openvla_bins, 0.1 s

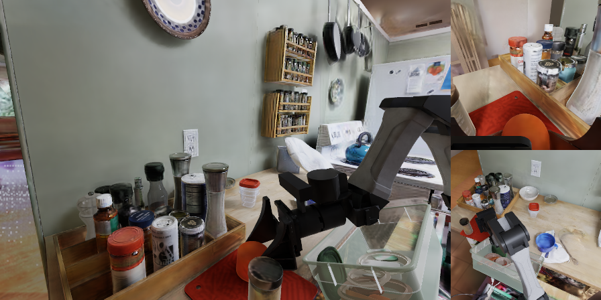R 60 220 423, -96 24 -11, -15 -19 97, 64. Camera 336, 1 -98 -19

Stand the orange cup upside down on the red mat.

128 128 128 128 128 128 255
